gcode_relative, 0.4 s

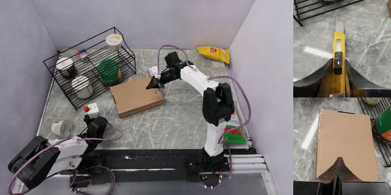R 357 -14 159, -19 90 -39, 92 30 24, 0. L 244 269 33, 88 29 -39, 30 -95 -3, 22. Camera -181 21 963, 51 -3 -86, -2 -100 2

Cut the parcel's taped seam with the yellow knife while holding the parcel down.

T2 G91 G1 X-11.4 Y-7.9 Z58.7 A-2.0 B3.6 C-1.1 S0.0
